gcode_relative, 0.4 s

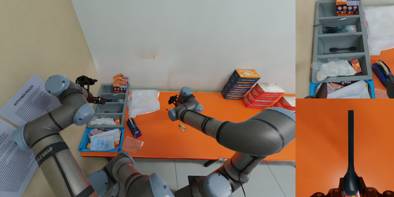R 509 -188 82, 2 4 -100, 73 -68 -1, 26. L 374 361 409, 46 -3 -89, -2 -100 2, 88. Camera -80 46 975, 66 1 -75, 2 -100 0

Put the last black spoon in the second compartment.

T1 G91 G1 X48.6 Y119.3 Z15.2 A1.5 B-1.1 C10.4 S0.0
T2 G91 G1 X0.0 Y0.0 Z0.0 A0.0 B0.0 C0.0 S87.6
